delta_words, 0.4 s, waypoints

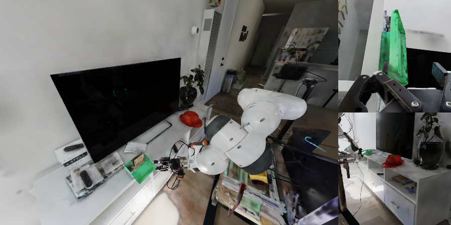R -84 705 462, -99 -10 -13, 11 -99 -9, 75. Camera 958, 1 53 85, 100 -2 0

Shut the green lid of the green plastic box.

R left 4 down 6 near 2 tipaway 0 close 60
